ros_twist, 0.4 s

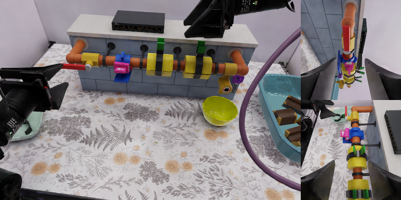R 358 -44 323, -4 97 -22, 100 4 -2, 63. L 259 258 209, 100 3 -7, 7 3 100, 53. Camera -113 2 519, 72 5 -69, 11 -99 4

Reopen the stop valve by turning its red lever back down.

right_twist: {linear: {x: 0.000, y: 0.000, z: 0.000}, angular: {x: 0.00, y: 0.00, z: 0.00}}
right_gripper: {position: 0.064}
left_twist: {linear: {x: 0.002, y: -0.002, z: 0.004}, angular: {x: 0.00, y: -0.01, z: -0.01}}
left_gripper: {position: 0.054}
